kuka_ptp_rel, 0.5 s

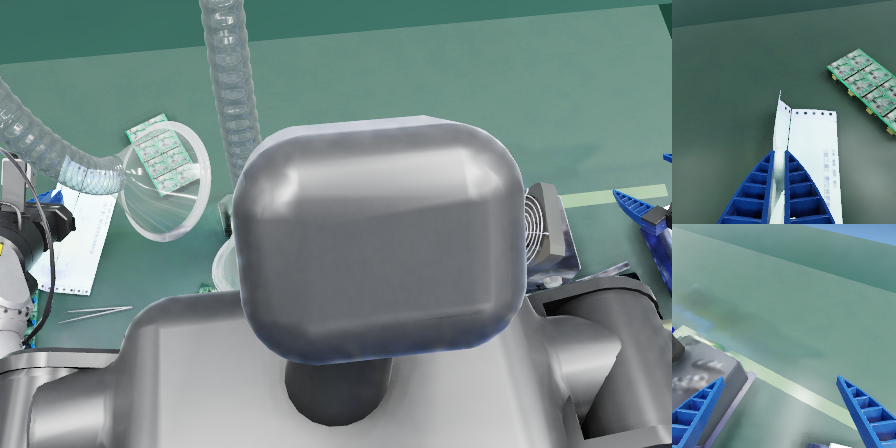R joints 10 -57 -17 -64 58 -60 -1, 347 -510 176, 73 40 -56, 48 -88 0, 102. L joints -7 24 21 -76 -126 -44 -44, 471 411 78, 76 -11 -64, -15 -99 0, 9. Camera -100 12 1124, 41 -5 -91, -11 -99 0

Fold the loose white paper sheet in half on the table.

L: PTP_REL {A1 1.78, A2 -6.05, A3 -0.54, A4 -4.61, A5 -8.43, A6 1.55, A7 -6.90}
L: GRIP(3.9)
